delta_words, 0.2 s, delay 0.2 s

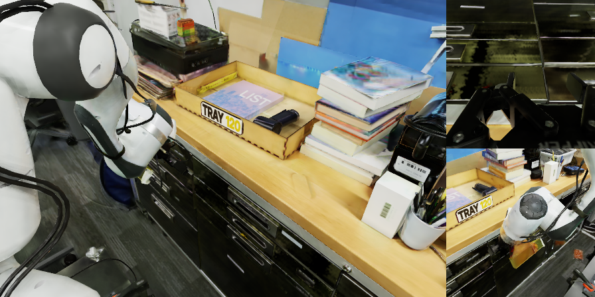R -144 646 767, 36 88 32, -66 0 75, 70. Camera 573, 0 60 80, 100 0 0

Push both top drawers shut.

done
